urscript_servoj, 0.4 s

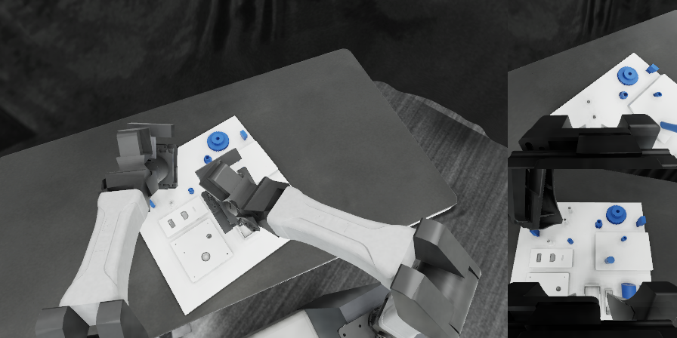R joints 31 103 74 -33 10 19, 352 -58 65, 49 9 -87, 17 -99 0, 62. L joints -19 128 105 -30 5 7, 513 63 56, 54 -28 -79, -47 -88 0, 31. Camera 147 0 762, 38 -18 -91, -43 -90 0
servoj([0.5328, 1.8024, 1.2891, -0.5701, 0.1756, 0.3232]) # right
rq_move(42) # right
servoj([-0.3314, 2.2401, 1.8383, -0.5170, 0.0960, 0.1239]) # left
rq_move(149) # left

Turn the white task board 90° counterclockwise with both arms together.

rq_move(43) # right
servoj([-0.3296, 2.2331, 1.8220, -0.5106, 0.0971, 0.1278]) # left
rq_move(147) # left
